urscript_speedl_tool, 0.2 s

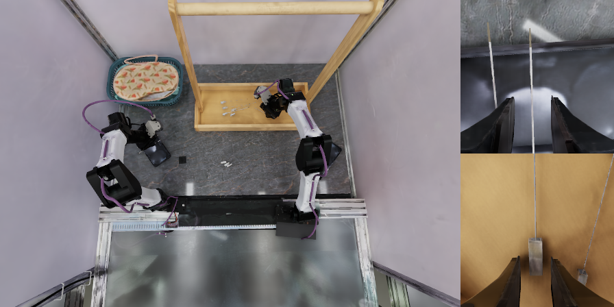R 194 976 421, -43 87 23, 49 1 87, 20. L -368 952 266, 42 87 25, 55 -2 -83, 24. Camera 1004, 0 98 21, 100 0 0

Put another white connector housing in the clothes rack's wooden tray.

speedl(in_tool([0.043, 0.004, -0.073, -0.11, 0.08, -0.06]), a=5) # right
rq_move(194) # right
speedl(in_tool([0.000, 0.000, 0.000, 0.00, 0.00, 0.00]), a=5) # left
rq_move(182) # left
